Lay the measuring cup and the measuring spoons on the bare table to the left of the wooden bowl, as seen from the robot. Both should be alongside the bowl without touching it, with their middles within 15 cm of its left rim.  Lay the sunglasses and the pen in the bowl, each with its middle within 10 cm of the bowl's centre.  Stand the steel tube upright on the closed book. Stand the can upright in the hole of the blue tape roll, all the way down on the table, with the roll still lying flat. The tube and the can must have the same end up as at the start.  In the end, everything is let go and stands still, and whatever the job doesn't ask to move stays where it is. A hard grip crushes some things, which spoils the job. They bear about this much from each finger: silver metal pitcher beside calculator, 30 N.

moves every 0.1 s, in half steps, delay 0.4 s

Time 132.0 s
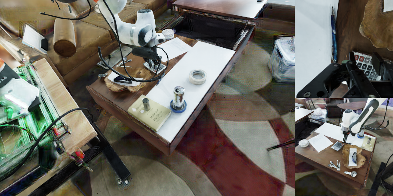C552 R491666441503600500414502552034e438518378

R512498489500496508500
R508498492500496506500
R506498492500494506500
R508498492500494508500
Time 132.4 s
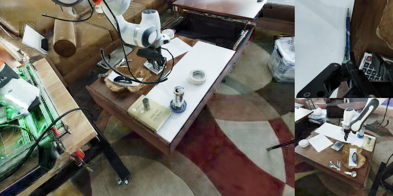C552 R497666437503600500414503551034e440519375

R508498490500496508500
R509498487502496508500
R504498491501496506500
R499498494501496506500
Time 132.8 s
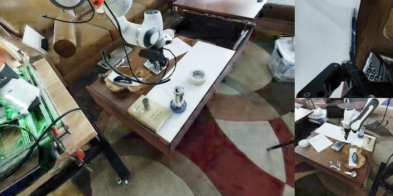C552 R500666436503600500414503551034e440520374

R494498500500496506500
R492498502500494506500
R494496501500494506500
R494496501500494506500
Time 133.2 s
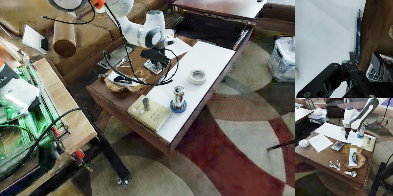C552 R502666434503600500414503551034e441521373

R494496501501496506500
R498498499
hold
hold
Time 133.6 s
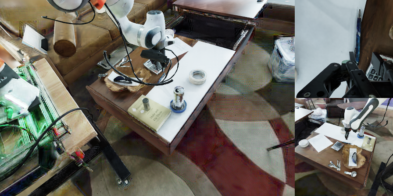C552 R502666434503600500414502551034e441521373

hold
hold
hold
hold
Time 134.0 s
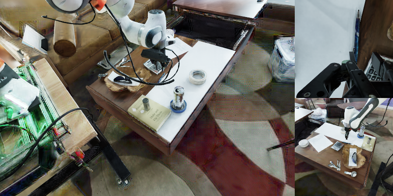C552 R501666434500600500413500549034e441521372

hold
hold
R500522498
R500544498
